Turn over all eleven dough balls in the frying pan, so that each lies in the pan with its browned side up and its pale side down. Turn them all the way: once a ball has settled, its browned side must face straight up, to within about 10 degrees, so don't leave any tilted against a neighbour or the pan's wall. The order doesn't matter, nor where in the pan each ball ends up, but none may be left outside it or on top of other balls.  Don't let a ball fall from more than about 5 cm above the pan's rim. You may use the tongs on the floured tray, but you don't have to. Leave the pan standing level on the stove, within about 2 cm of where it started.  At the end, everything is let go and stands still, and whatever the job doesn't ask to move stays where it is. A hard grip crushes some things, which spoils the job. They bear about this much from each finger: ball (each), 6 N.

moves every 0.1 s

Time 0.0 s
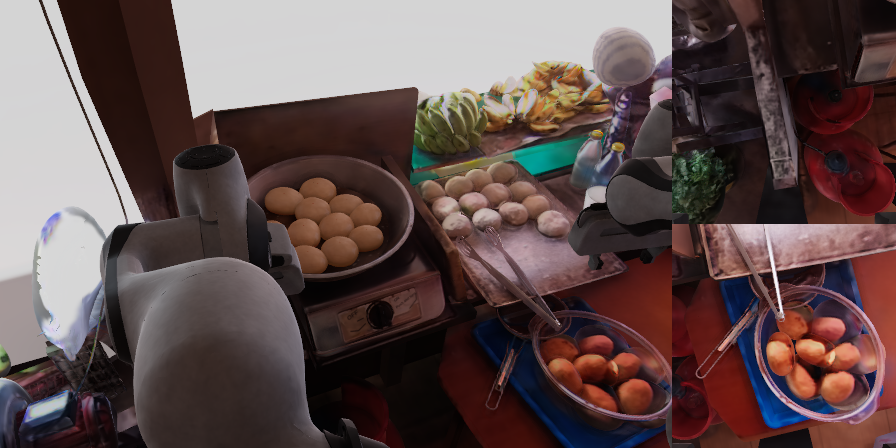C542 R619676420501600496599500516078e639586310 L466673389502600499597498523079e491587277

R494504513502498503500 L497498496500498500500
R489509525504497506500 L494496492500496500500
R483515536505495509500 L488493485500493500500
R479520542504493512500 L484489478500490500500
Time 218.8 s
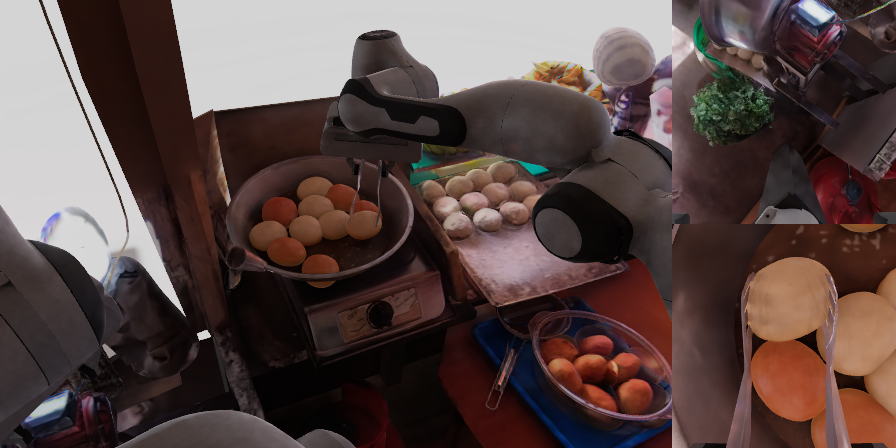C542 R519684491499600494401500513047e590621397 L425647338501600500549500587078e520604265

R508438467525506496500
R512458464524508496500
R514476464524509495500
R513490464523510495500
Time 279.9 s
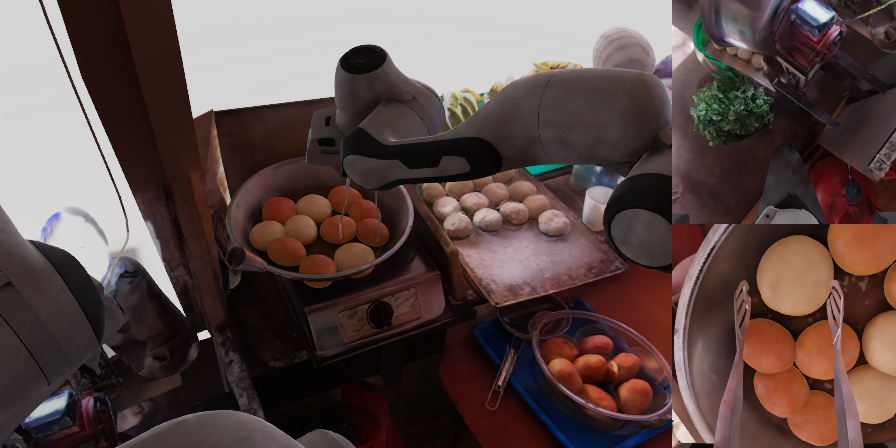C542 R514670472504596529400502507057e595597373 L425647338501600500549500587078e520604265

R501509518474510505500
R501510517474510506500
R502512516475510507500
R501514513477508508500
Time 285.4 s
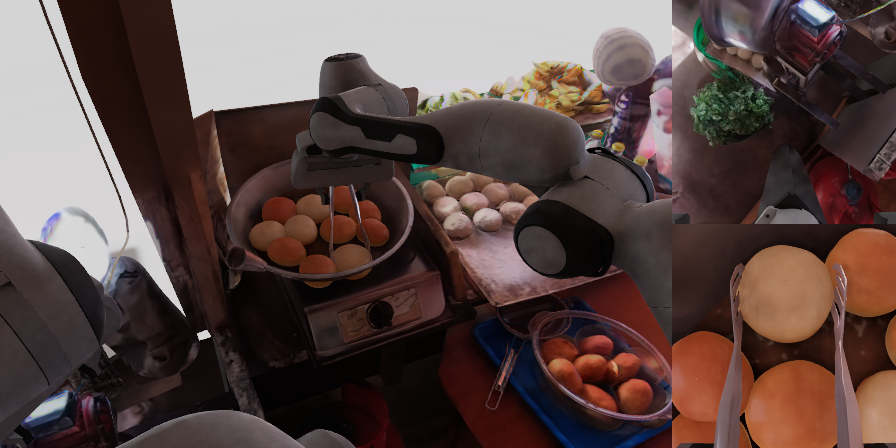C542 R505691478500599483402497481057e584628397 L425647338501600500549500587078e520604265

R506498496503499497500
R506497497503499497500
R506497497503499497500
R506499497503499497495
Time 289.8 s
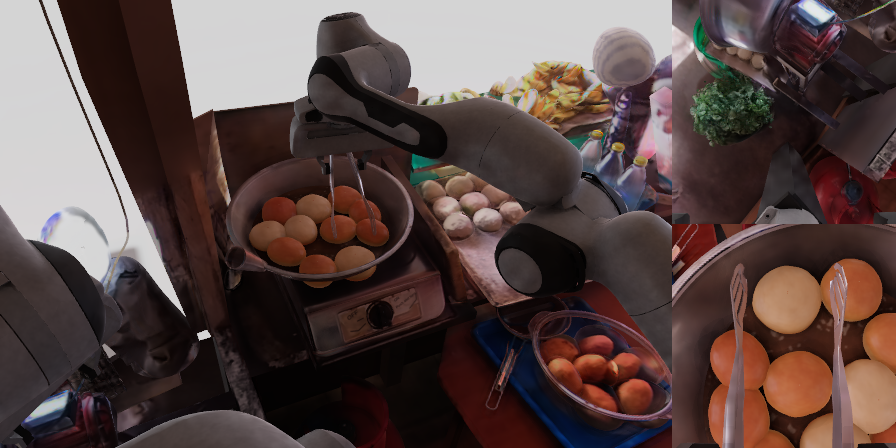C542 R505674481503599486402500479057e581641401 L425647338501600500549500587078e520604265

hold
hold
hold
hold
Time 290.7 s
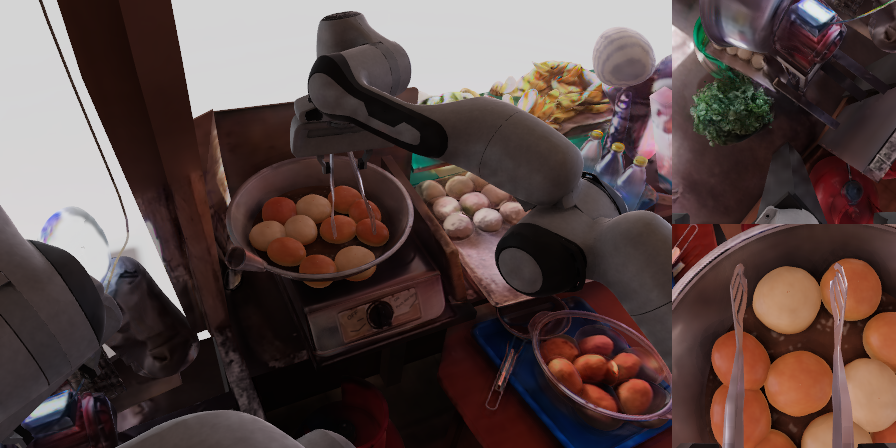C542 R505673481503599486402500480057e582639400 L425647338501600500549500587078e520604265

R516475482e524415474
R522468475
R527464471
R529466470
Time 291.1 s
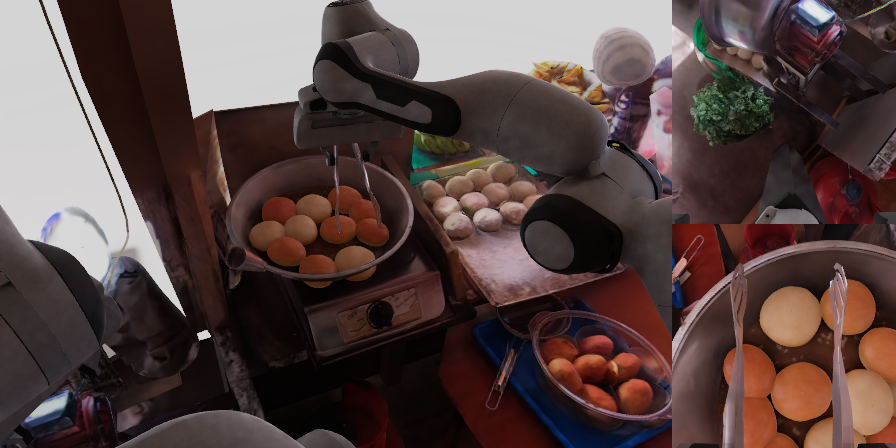C542 R508665476503599486402500480057e586624395 L425647338501600500549500587078e520604265

R524479477
R518491484
R512500491
R508504496
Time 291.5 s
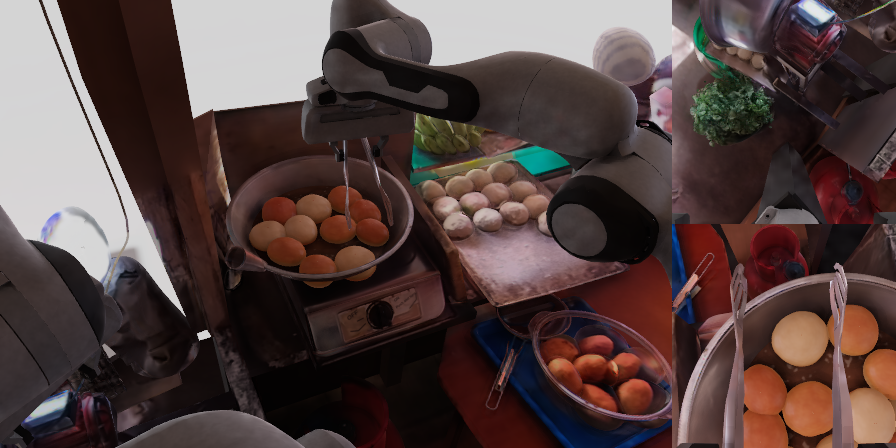C542 R512660472504599486402501480057e590614391 L425647338501600500549500587078e520604265

R506504498
R506502499
R506500498
R506500497
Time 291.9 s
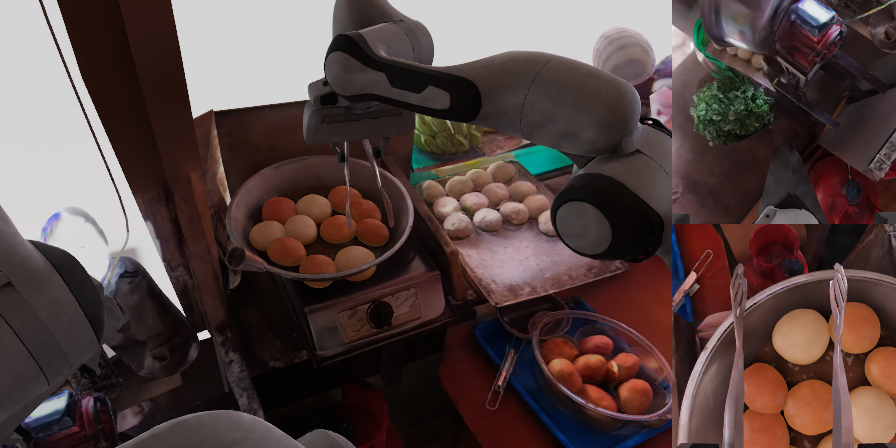C542 R513661472503599486402500481057e591612390 L425647338501600500549500587078e520604265

R504501497
R502502498
R500503500
R499502501
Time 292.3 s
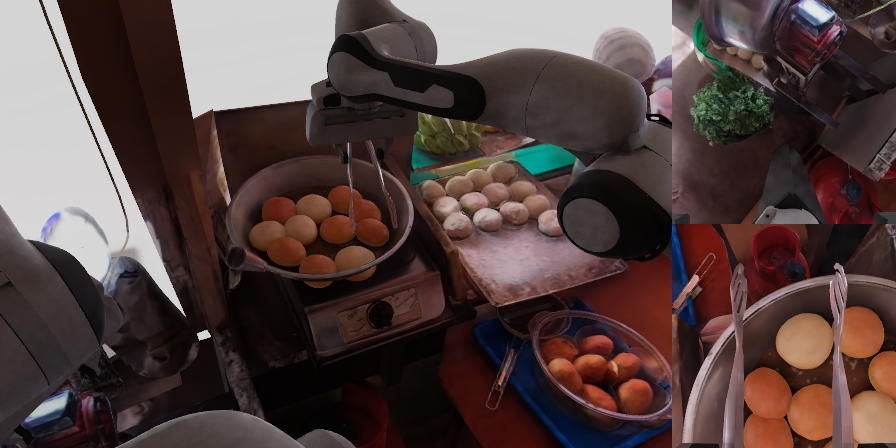C542 R514661471504599486402501480057e592611389 L425647338501600500549500587078e520604265

R499501502
R499500502
R499500502
R498500502
R498500502
R498500502
R498500502
R498500502
R498500502
R498501502
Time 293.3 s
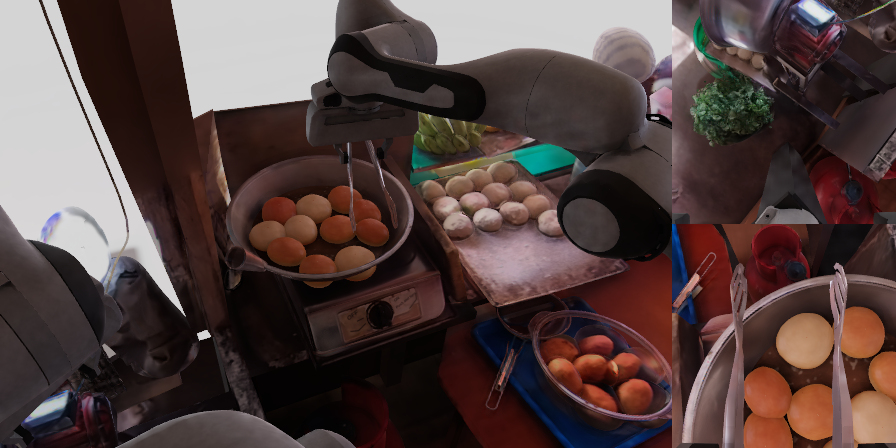C542 R514661471503599486402500480057e592611389 L425647338501600500549500587078e520604265

R499501501
R499502501
hold
hold
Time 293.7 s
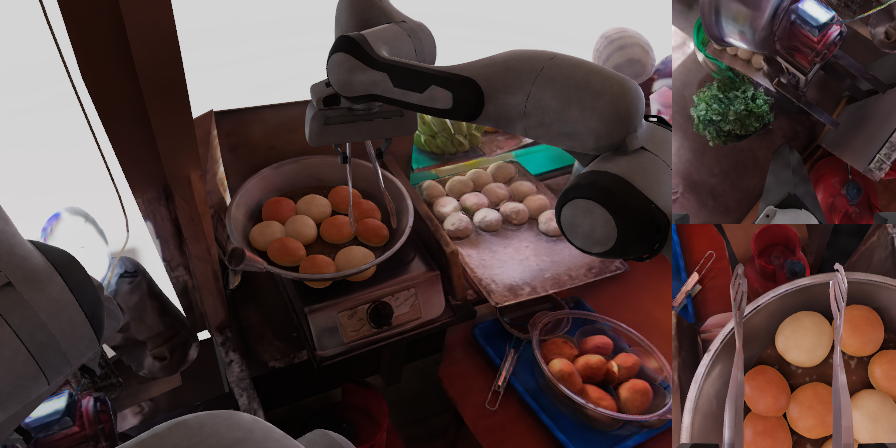C542 R514661472503599486402500480057e591611390 L425647338501600500549500587078e520604265

hold
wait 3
R505495499499505500500
R508492499498510501500
R514486499497518500500
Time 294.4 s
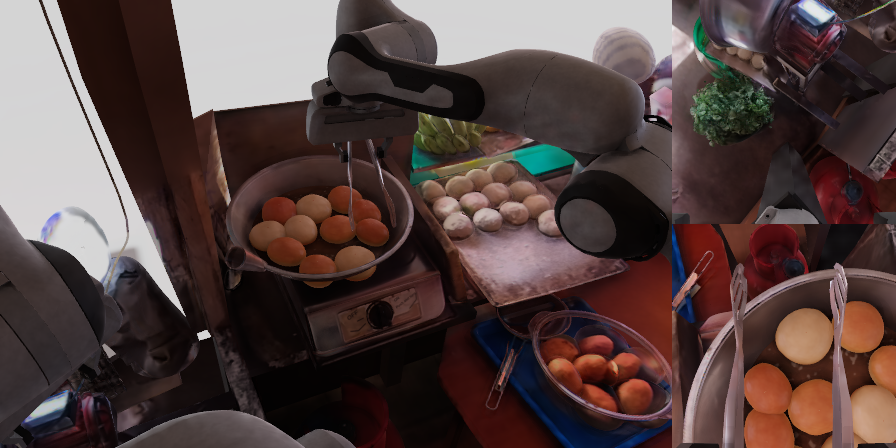C542 R514661473503599486401500484057e592611390 L425647338501600500549500587078e520604265

R518481498495524499500
R521477496494527498500
R521476495493529497500
R520477495493529496500
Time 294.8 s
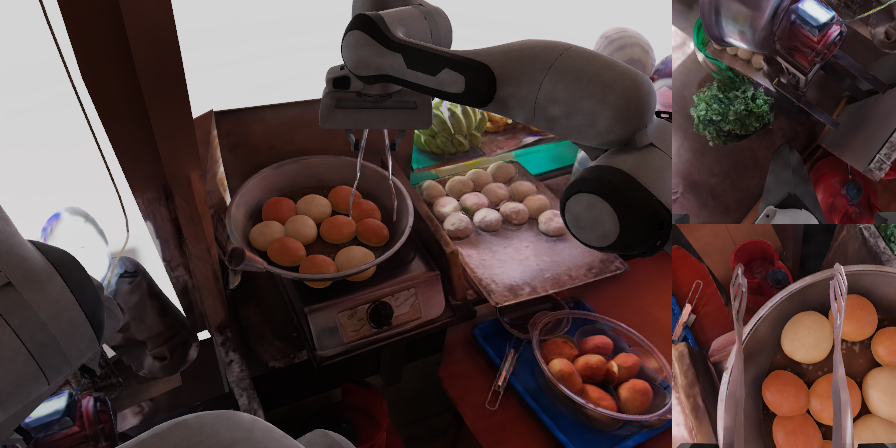C542 R520656474501598481400503508057e594610391 L425647338501600500549500587078e520604265

R519479495493529495500
R518481496493529495500
R518482496493529494500
R517483496492529494500
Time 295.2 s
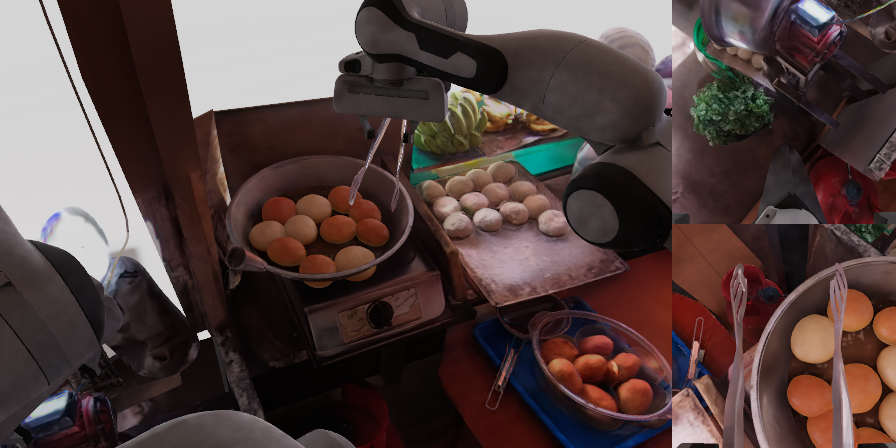C542 R525651473501597476405509531057e595610392 L425647338501600500549500587078e520604265

R517484497492528493500
R515486498492528493500
R514488500492528493500
R513490501492528492500
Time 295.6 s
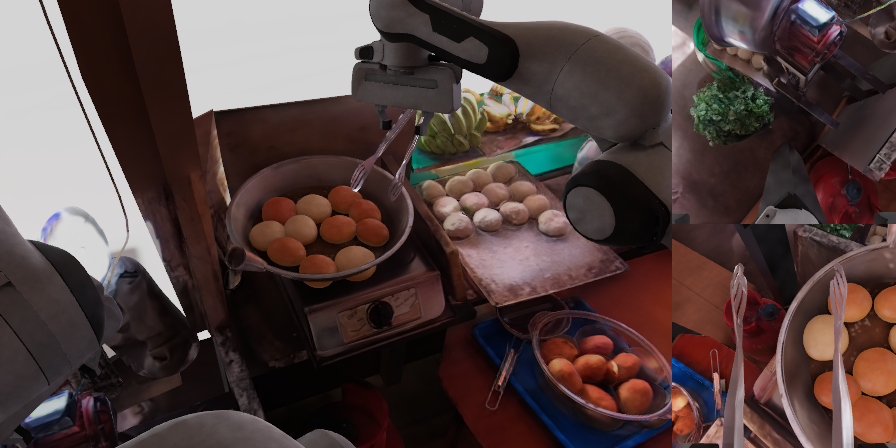C542 R532646473501595467420520556057e597611394 L425647338501600500549500587078e520604265

R513492501492528492500
R513493502492528492500
R514493502492528492500
R515493501492528492500
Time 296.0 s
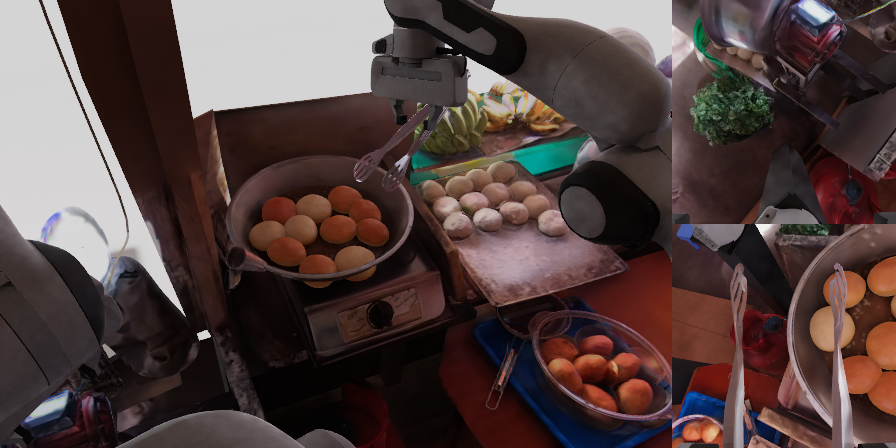C542 R537644473500592460440532573057e598614397 L425647338501600500549500587078e520604265

R515493501492529492500
R515494500493529492500
R516495499493529493500
R517496498493528493500
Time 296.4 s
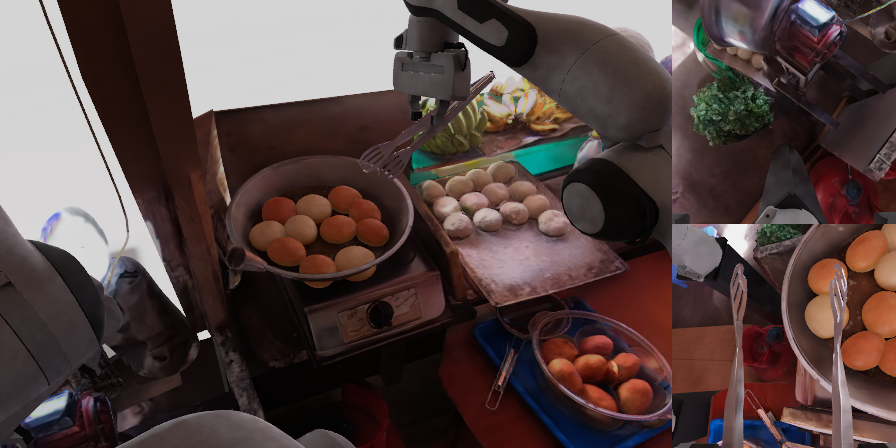C542 R542642475496590456464540584057e600615399 L425647338501600500549500587078e520604265

R519496495492529493500e516479491
R521497493491529493500
R522497491492530494500
R522499490493531495500
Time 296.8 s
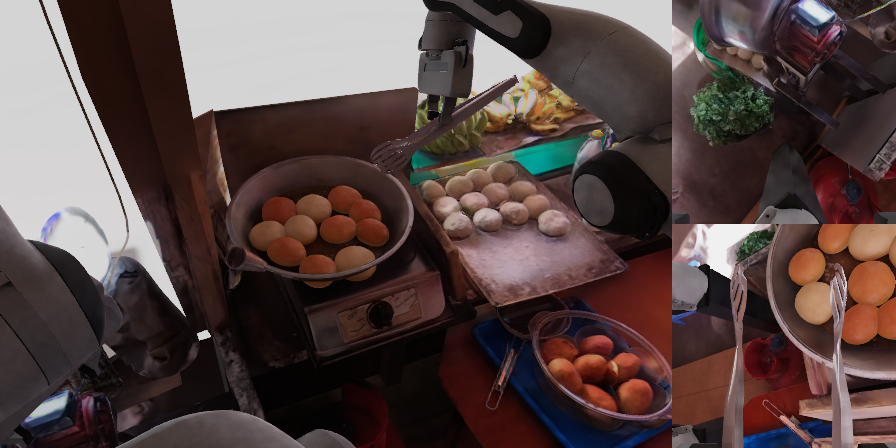C542 R548643476491587452490547588057e604612398 L425647338501600500549500587078e520604265

R522501489494531495500
R524504488495531496500
R526507487495531497500
R528511486497532498500
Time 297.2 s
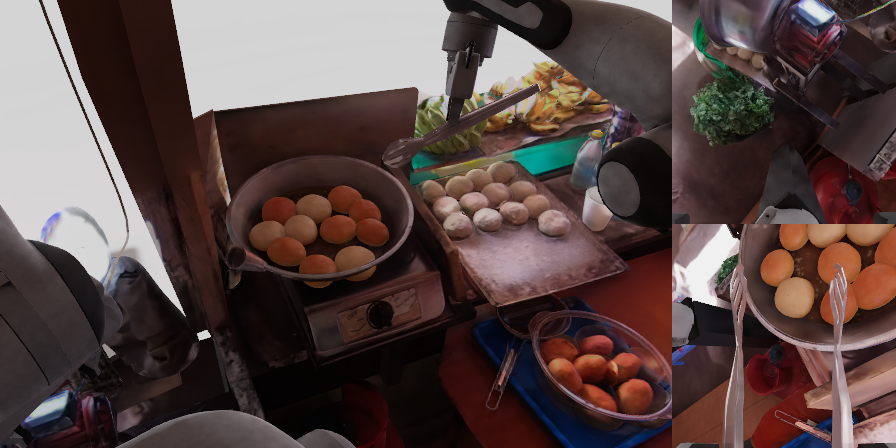C542 R554644477482587454517549586057e608604393 L425647338501600500549500587078e520604265

R530515484498532498500
R531520482500532499500
R532523480501532500500
R533529478504531501500
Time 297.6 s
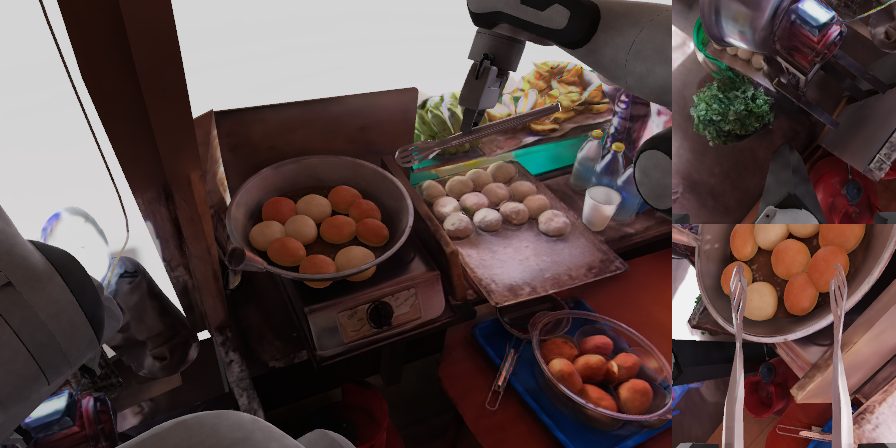C542 R563650478473589463542546579057e614595385 L425647338501600500549500587078e520604265

R534533476506530501500
R525525475504523502500
R524527474506521503500
R523530476508520503500
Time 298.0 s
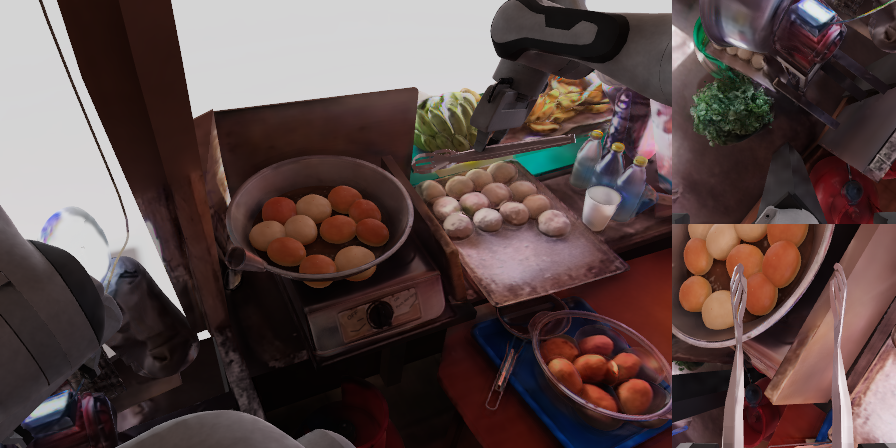C542 R570658477467591474556541572057e619589376 L425647338501600500549500587078e520604265

R521528479508518503500
R523532477509518504500
R524535478511518504500
R522532478511517504500
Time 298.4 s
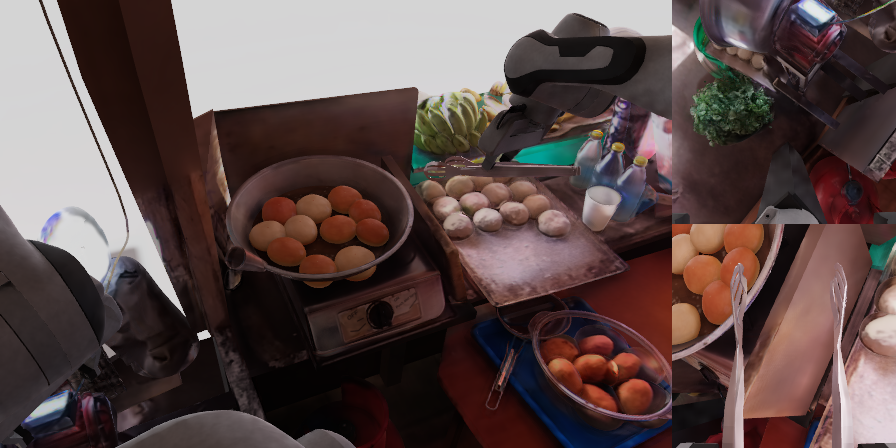C542 R578669477462592493567532567057e623585369 L425647338501600500549500587078e520604265

R523535476512516504500
R523536476514515505500
R522532477513512504500
R523535477514511504500
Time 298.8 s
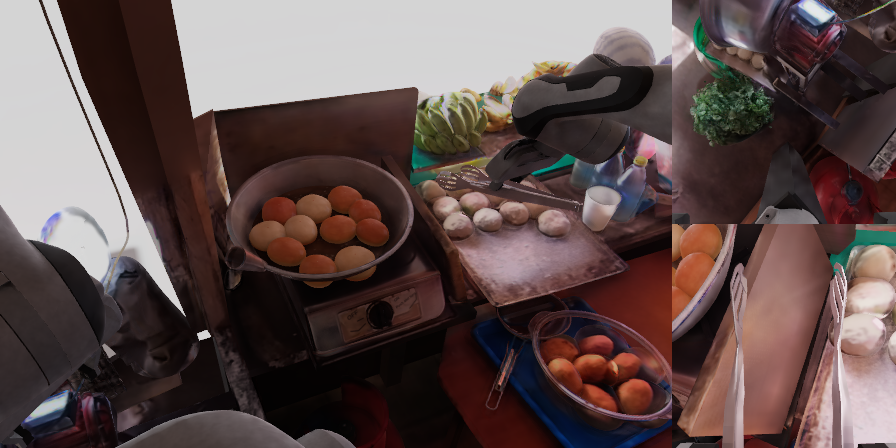C542 R584679475460591511575525561057e625584364 L425647338501600500549500587078e520604265

R524537478516511504500
R521533479515510503500
R521535478515510502500
R520536479515510501500
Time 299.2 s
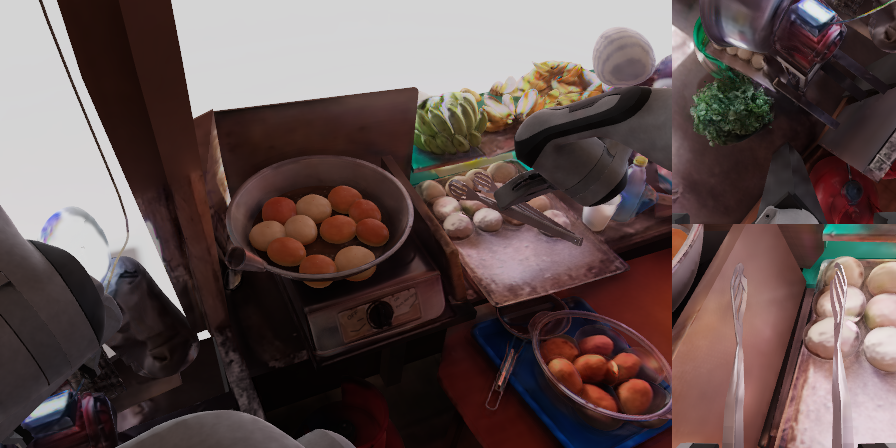C542 R589689474458586530580519557057e625584364 L425647338501600500549500587078e520604265

R519537482514510501500
R520540485512509499500
R519542488510508498500
R518542491509508497500
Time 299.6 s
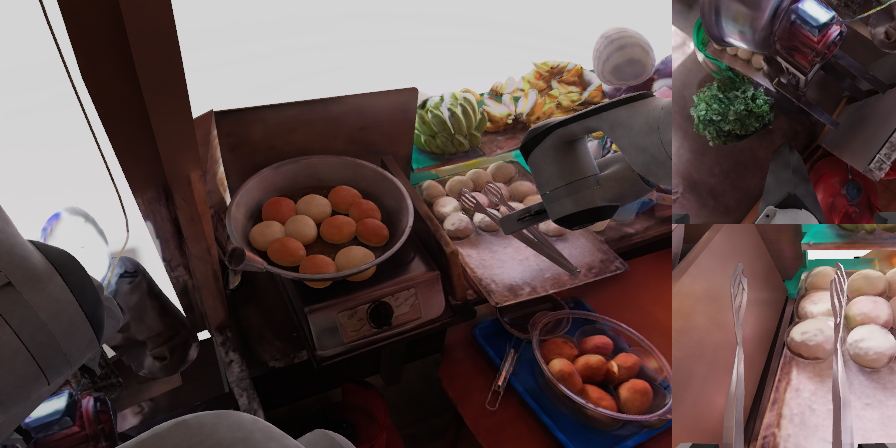C542 R593699470458579545583514554057e622585367 L425647338501600500549500587078e520604265

R516545496508507497500
R515549499507507497500
R515545500505506497500
R512548502502505498500
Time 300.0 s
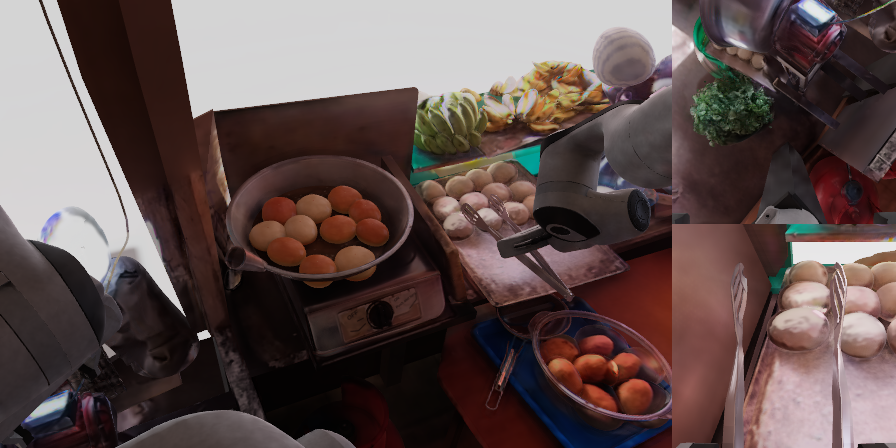C542 R596711470461574554586508551057e617589375 L425647338501600500549500587078e520604265

R508548502500504498500
R505546501499503498500
R503543500499502498500
R504537498499502498500
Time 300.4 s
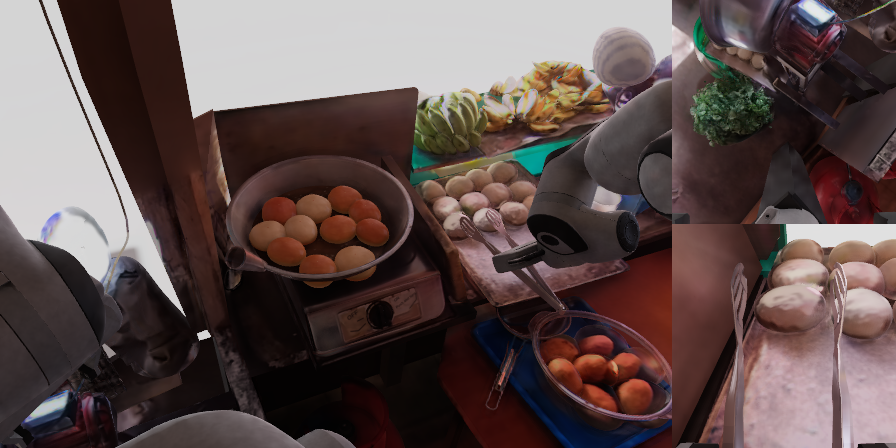C542 R596723472461574555586508550057e612595383 L425647338501600500549500587078e520604265

R505531496499502498500
R505525494498502498500
R505518493498502498500
R505514492499503498500
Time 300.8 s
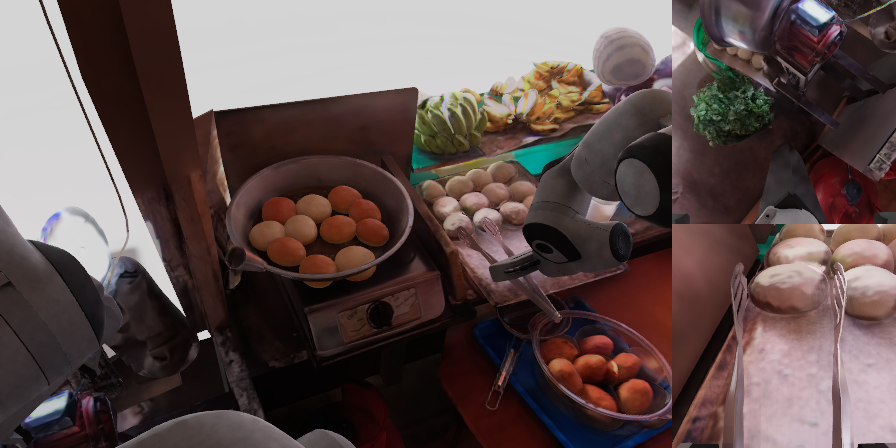C542 R596730473461574555586508550057e609599388 L425647338501600500549500587078e520604265

R505513492499503498500
R506513492499503499500e498504504
R506512492e499503504
R506512492
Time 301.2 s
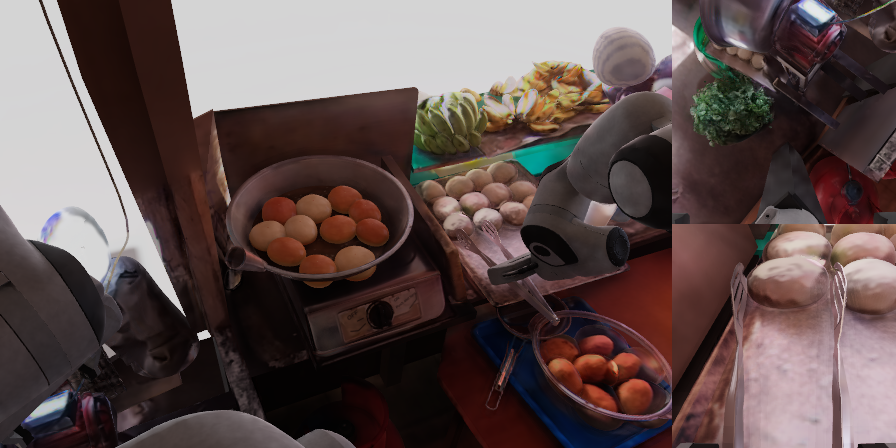C542 R595732473462574555586508550057e608600389 L425647338501600500549500587078e520604265

R506512492
R506510492
R507509492
R507508492
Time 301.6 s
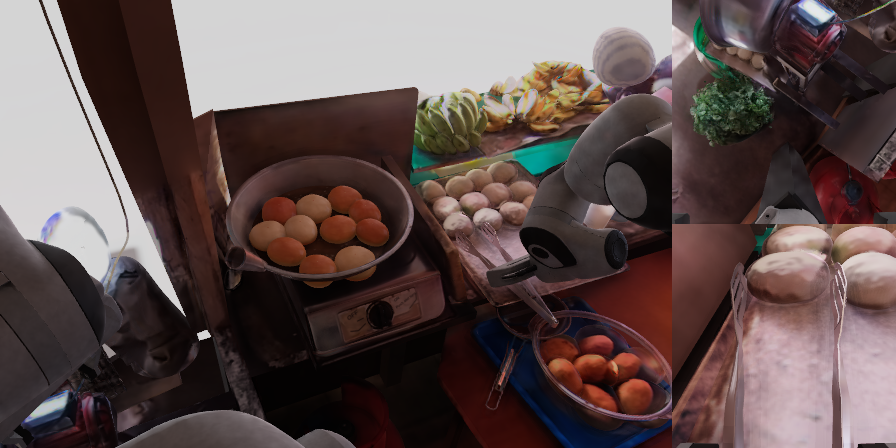C542 R595734473462574555586508550057e607601390 L425647338501600500549500587078e520604265

R507506492
R507505492
R507505492
R507505491
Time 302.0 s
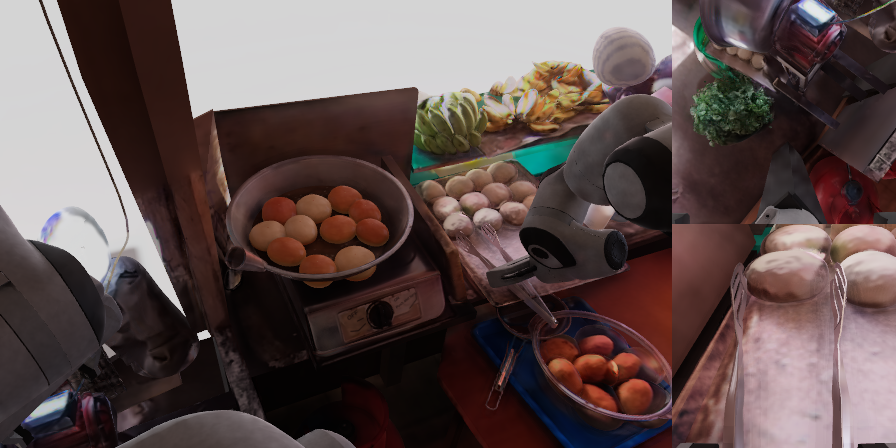C542 R596734473462574555587508549057e607602390 L425647338501600500549500587078e520604265

R506505491
R505504492
R504503492
R503502492
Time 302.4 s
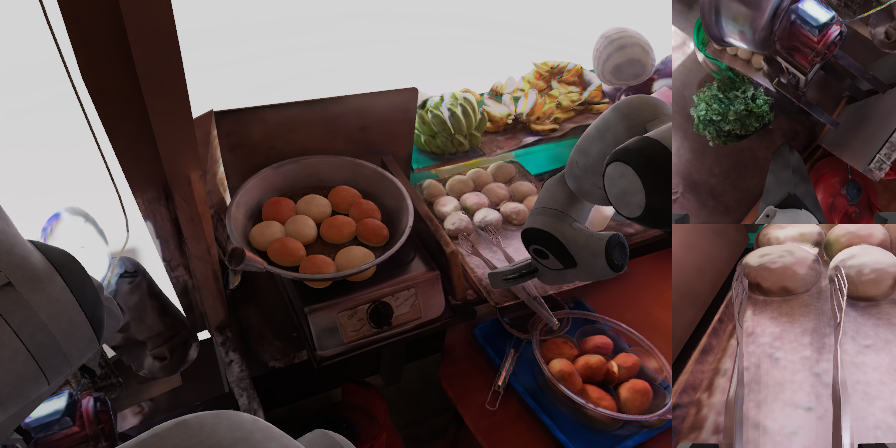C542 R597735472463574556587508548057e608602390 L425647338501600500549500587078e520604265

R501502493
R500500495
R500500496
R500500496
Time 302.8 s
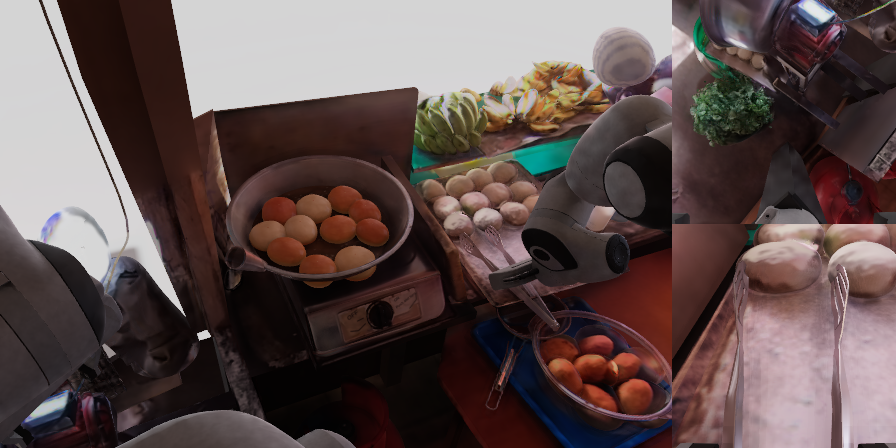C542 R597735472463574556587507548057e608602390 L425647338501600500549500587078e520604265

R500500495499499499520
R500500494499499499520
R501489493499499499509
R502476496
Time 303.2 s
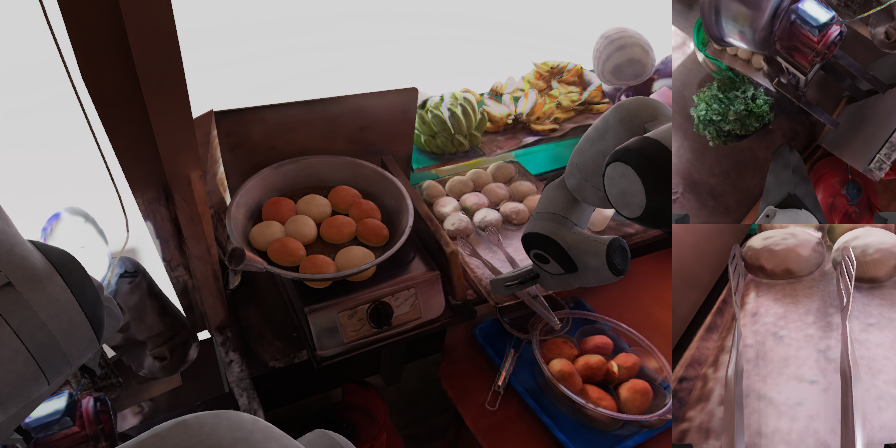C542 R598737469464576554587507548078e608601390 L425647338501600500549500587078e520604265

R504468495505500503500
R505463492510500506500
R508461486514500508500
R510462483518501510500
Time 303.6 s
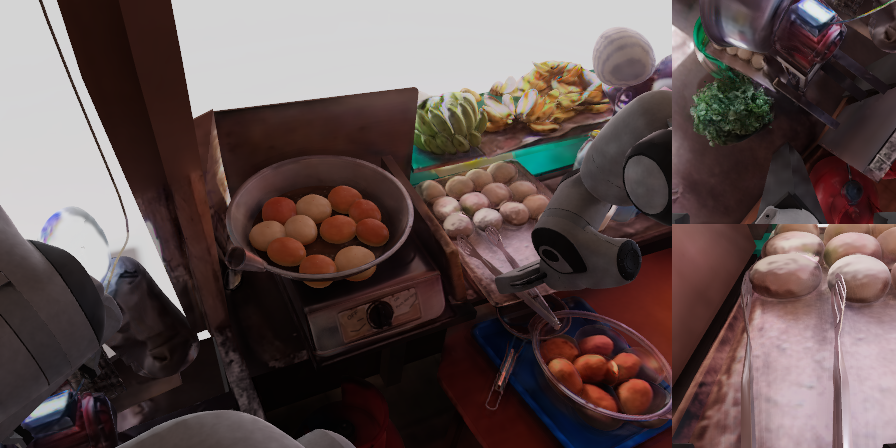C542 R598731467463573558587506548078e611597386 L425647338501600500549500587078e520604265

R508469487514501509500
R504476492509501507500
R500482499505500505500
R497486504504500504500
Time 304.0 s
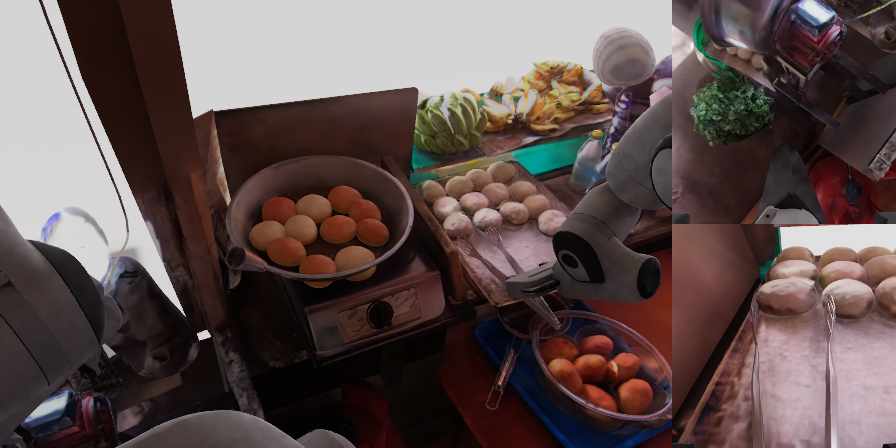C542 R601726462460565564587506548078e615593381 L425647338501600500549500587078e520604265

R497488507504500503500
R498490506503500502500
R499491505503500502500
R499493503
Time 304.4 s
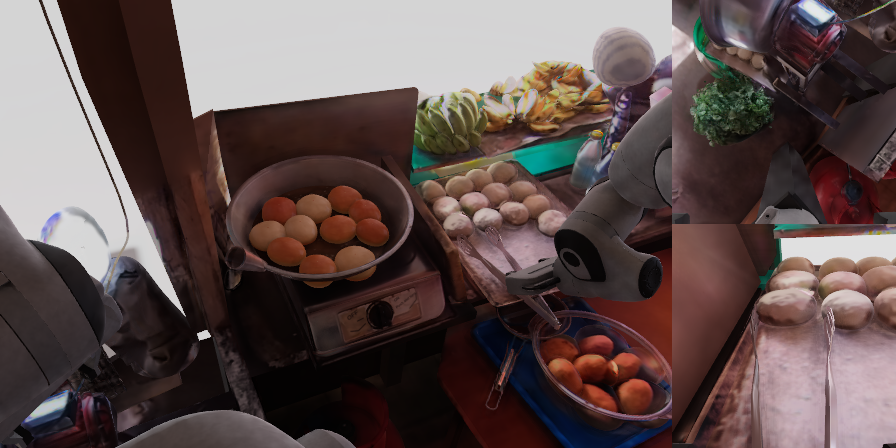C542 R601724464458562566587507548078e616592380 L425647338501600500549500587078e520604265

R499495501
R499499499
R498500498
R498501498
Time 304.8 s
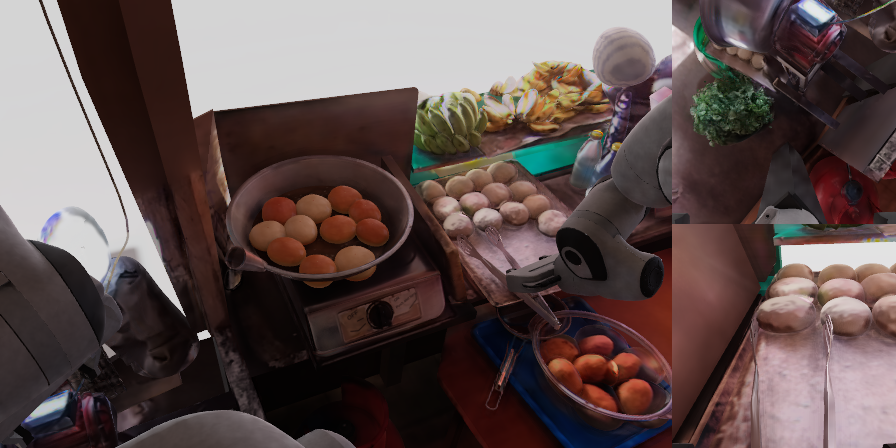C542 R601723464458562567587507549078e616592379 L425647338501600500549500587078e520604265

R499501499
hold
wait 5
R499503502
R499506504
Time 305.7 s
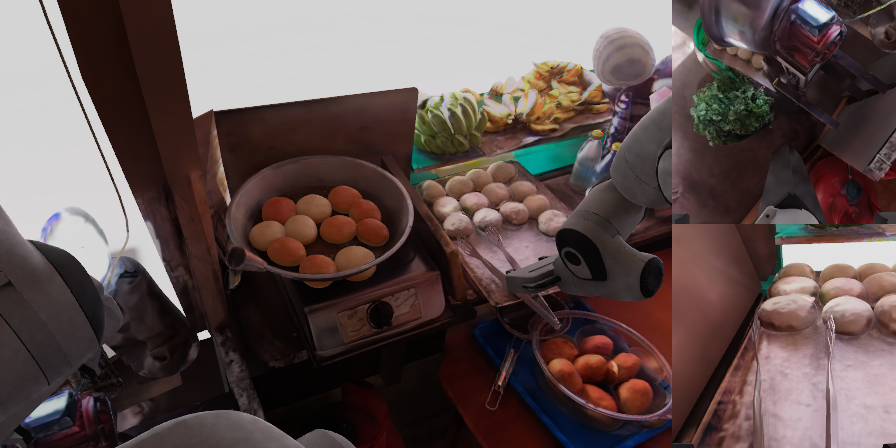C542 R600723464458562567587507549078e616592379 L425647338501600500549500587078e520604265

R498508505
R498511507499501500500
R498513508
R498516509
